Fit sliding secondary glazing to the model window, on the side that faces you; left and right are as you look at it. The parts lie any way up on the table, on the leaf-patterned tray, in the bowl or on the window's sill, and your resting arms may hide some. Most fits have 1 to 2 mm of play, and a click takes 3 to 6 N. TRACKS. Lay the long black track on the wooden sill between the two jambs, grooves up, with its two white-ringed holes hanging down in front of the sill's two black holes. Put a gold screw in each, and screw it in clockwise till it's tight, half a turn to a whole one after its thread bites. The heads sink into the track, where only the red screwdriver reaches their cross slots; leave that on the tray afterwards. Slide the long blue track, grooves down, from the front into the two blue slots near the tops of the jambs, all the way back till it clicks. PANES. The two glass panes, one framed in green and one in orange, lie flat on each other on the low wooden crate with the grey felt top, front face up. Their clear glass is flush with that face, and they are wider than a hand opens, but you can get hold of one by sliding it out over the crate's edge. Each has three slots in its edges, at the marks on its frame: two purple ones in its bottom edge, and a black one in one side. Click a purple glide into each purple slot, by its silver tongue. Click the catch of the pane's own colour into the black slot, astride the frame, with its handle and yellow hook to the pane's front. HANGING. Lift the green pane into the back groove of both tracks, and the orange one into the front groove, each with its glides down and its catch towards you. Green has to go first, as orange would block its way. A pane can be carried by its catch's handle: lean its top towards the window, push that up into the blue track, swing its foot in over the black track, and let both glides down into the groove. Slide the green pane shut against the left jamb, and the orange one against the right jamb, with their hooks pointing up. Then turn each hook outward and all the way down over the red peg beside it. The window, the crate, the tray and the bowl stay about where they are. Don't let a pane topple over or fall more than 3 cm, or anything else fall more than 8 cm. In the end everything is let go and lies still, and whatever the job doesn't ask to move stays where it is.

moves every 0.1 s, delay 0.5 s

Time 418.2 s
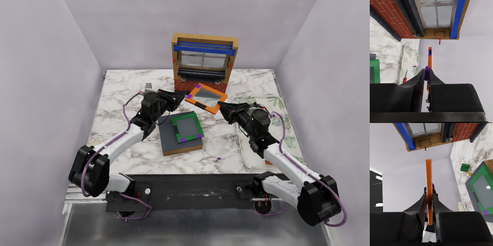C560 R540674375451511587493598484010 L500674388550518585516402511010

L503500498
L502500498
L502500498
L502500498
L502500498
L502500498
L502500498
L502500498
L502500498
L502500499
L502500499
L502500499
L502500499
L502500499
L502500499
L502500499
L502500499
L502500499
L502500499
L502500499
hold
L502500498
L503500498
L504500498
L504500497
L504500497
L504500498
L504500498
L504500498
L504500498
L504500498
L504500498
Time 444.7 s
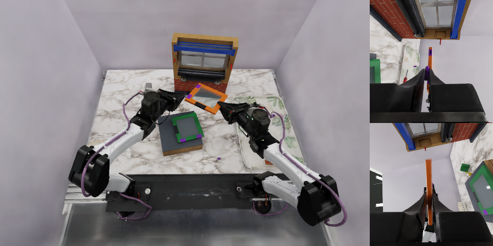C560 R540674375451511587493598483010 L500674388550519585517402512010

L502498498
L502498498
L502498498
L502498498
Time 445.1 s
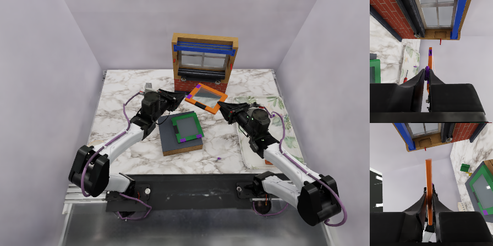C560 R540674375451511587493598483010 L500674388549519585517402512010

L502498499
L502498499
L502498499
L502498499
L502498499
L502498499
L502498499
L502498499
L502498499
L502498499
L502498499
L502498499
L502498498
L503499498
L504499497
L504499497
L504499497
L504499497
L504499497
L504499497
L504499497
L504499497
L504499497
L504499497
L504499497
L504499497
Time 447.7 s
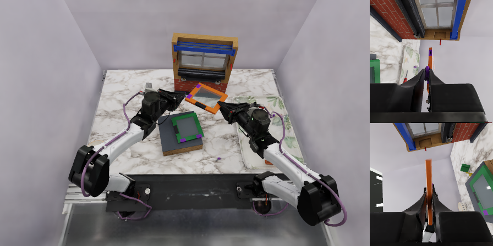C560 R540674375451511587493598484010 L500673388549519585517402512010

L501499499
L499499500
L498499501
L497499502
L495499503
L493499504
L491499505
L491500505
L491500506
L492500506
L492500506
L492500506
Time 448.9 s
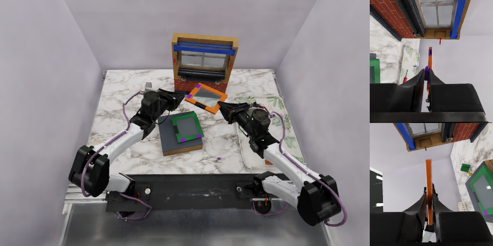C560 R540674375451511587493598484010 L500673388551519584517402512010

L492500506
L492500506
L494500505
L494501505
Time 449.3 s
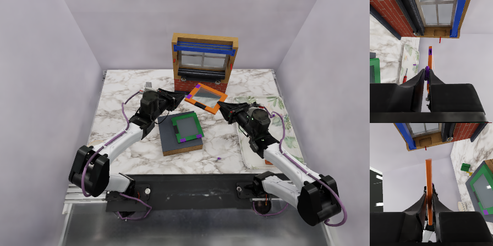C560 R540674375451511586493598484010 L499673388552519583516402512010

L493503506500496501492
L493504506500496501491
L494504505500496501492
L495505504499497501492
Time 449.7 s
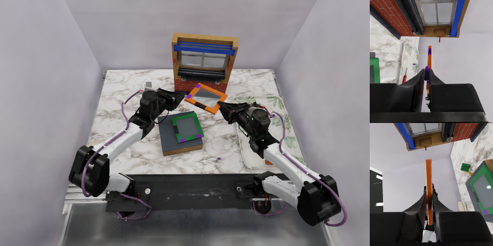C560 R540674375451511586493598484010 L500673387554518582516402511010

L496505503499497502492
L497505502
L498505502
L499505500
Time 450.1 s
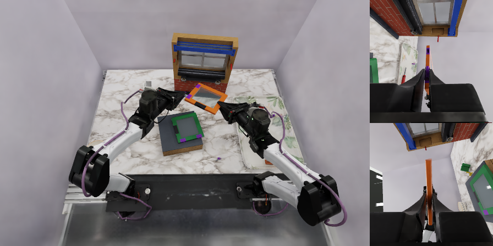C560 R540674375451511586493598484010 L499672388554517582515402510010

L500505499
L500504499
L501504499
L501503498
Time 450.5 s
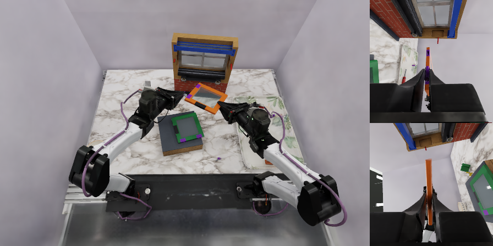C560 R540674375451511587493598484010 L498672389552517584515402510010

L501503499
L501502499
hold
hold
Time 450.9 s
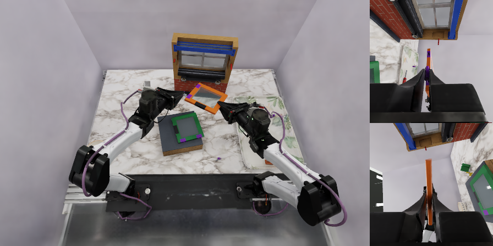C560 R540674375451511587493598484010 L498672389551517584516402510010

hold
L503500499
L505500498500501499492
L506499498
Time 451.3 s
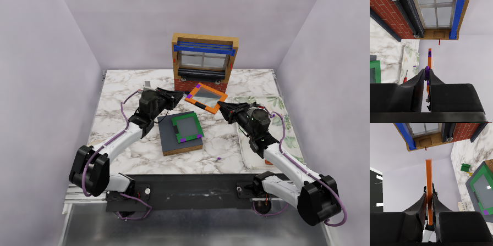C560 R540674375451511586493598484010 L498673389551518584517402511010

L505499500
L504498500
L503497500
L502495500
L502495500
L502495500
L501495501
L500495501
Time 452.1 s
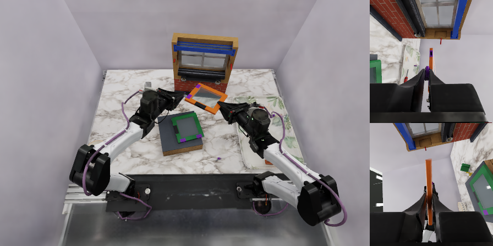C560 R540674375451511586493598484010 L499674389551519584517402512010

L500495501
L500495501
L500495501
L500496501
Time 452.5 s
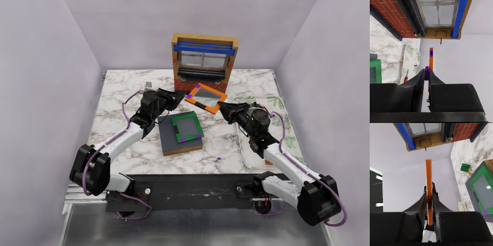C560 R540674375451511586493598484010 L499674389551519584517402512010

L500497501
hold
hold
hold
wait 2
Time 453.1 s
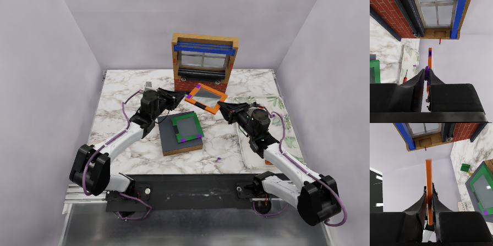C560 R540674375451511586493598484010 L499673389551519584516402512010

L500501499
L501501497
L501501498
L500501498
L500501498
L500501498
L500501498
L499501498
L499501499
L499501499
L499502499
L499501499
hold
L499501499
L499501499
L499501499
L499501499
L499501499
L499502499
L500503499
L500503499
L500502500
hold
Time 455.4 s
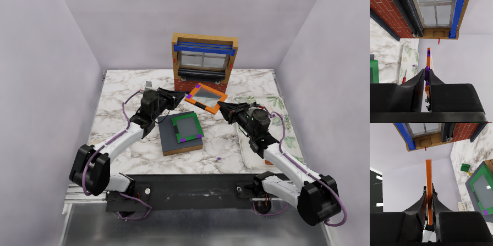C560 R540674375451511586493598484010 L500673389551518584516402511010

hold
L501501499
hold
hold
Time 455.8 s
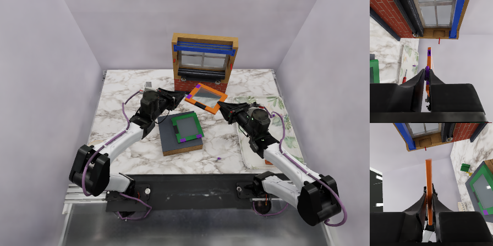C560 R540674375451511586493598484010 L499673388551518584516402511010

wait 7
L501500500
L501500499
L502500499
L502500499
L502499499
L502499499
L502499499
L502499499
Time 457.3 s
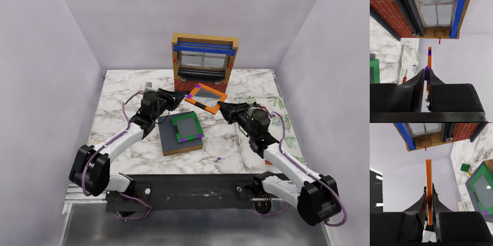C560 R540674375451511586493598484010 L500673388551518584516402512010

L502499499
L502499499
L502499499
L501499499
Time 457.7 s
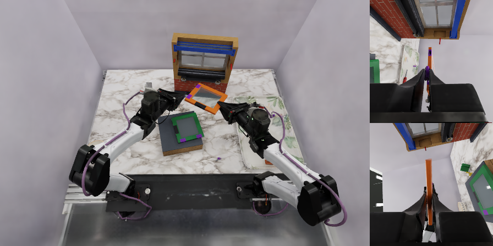C560 R540674375451511586493598484010 L500673388551518584516402512010

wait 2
L502499499
L502499498
L503499498
L504499498
L504499497
L504499497
L503499497
L503499497
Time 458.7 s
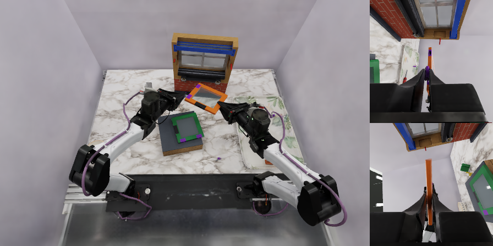C560 R540674375451511587493598484010 L500673388550518584516402512010

L503499497
L503499497
L503499497
L503499497
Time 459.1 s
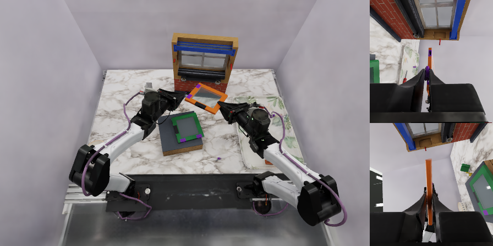C560 R540674375451511587493598484010 L500673388549518585516402512010

L503499497
L503499498
L503499498
L503499498
L503499498
L503499498
L503499498
L503499498
L502499498
L502499498
L503499498
L504499497
L505499497
L505500496
L505499497
L505500497
L505500496
L505500496
L505500496
L505500496
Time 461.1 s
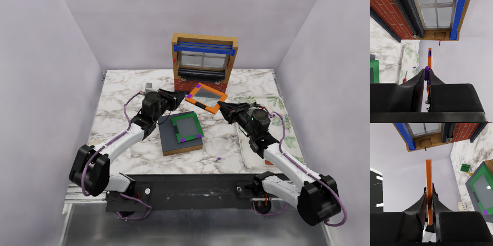C560 R540674375451511587493598484010 L500673388549518585516402512010

L505500496
L505500496
L505500496500503500492
L505500496
L502500498
L500500500
L499500500
L498500501
L496500502
L494500503
L492500505
L492500505
L492500505
L492500506
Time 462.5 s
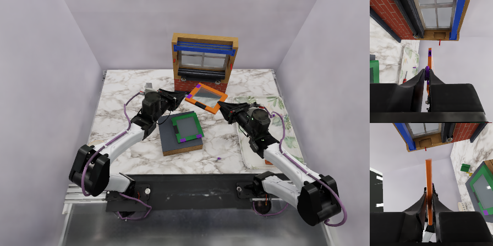C560 R540674375451511587492598484010 L500673388549518585516402512010

L493500506
L493500506
L493500506
L493500506
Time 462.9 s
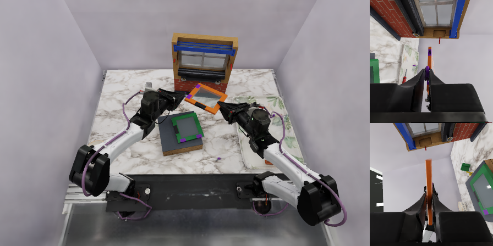C560 R540674375451511586492598484010 L500673388552518584516402512010

L494500505
L495500505501497501492
L496500504501497501492
L496500504501497501492
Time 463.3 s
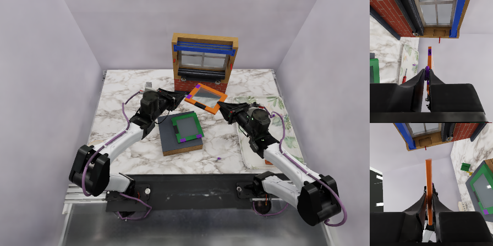C560 R540674375450511586492598483010 L500673388552518583516402512010

L496500504501497501492
L496500504501497501492
L496500504
L496500504
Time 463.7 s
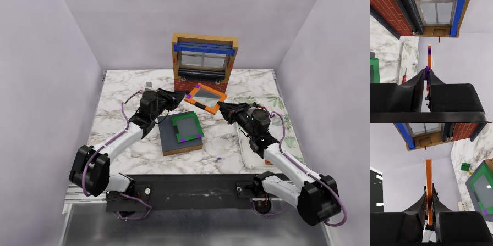C560 R540674375451511586492598484010 L500673388553518583516402511010

L497500504
L497500503
L498500503
L498500502
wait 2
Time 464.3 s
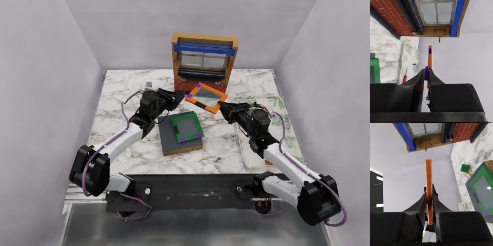C560 R540674375452511587492598484010 L499673388553518583516402511010

hold
L502501500
L503501500
L504502501
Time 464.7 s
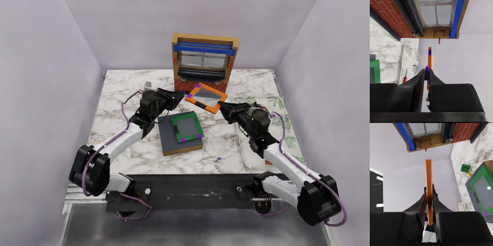C560 R540674375452511587492598484010 L499673388552518584516402511010

L505502501
L505502501
L506503500
L505502500
L505501500
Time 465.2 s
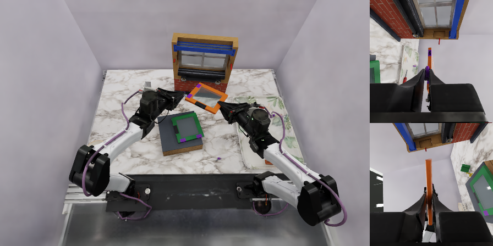C560 R540674375452511587492598484010 L499673389551518584516402511010

L505501500
L504501500
L503500500
L502500499
